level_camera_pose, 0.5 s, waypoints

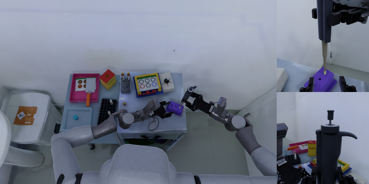R 243 915 372, -86 -1 51, 51 -1 86, 38. L 174 1019 351, 91 27 32, 33 -1 -94, 49. Camera 1134, 0 92 40, 100 0 0
R561729343414499551551499586038 L544755338591527532533499406049

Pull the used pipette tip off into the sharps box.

R561732343414500550550499586000 L544755338591527532533500406050
